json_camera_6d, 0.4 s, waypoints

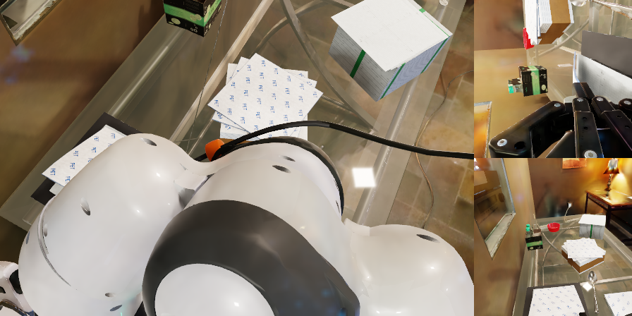R -207 104 714, 45 -61 66, -18 66 73, 3. Camera 801, 6 -45 -89
{"arm": {"position": [-0.207, 0.104, 0.714], "rotation": [0.876, 0.446, -0.183, -0.181, 0.656, 0.733], "gripper": 0.003}}

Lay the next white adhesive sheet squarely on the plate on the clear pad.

{"arm": {"position": [-0.215, 0.115, 0.735], "rotation": [0.868, 0.464, -0.177, -0.181, 0.627, 0.758], "gripper": 0.000}}
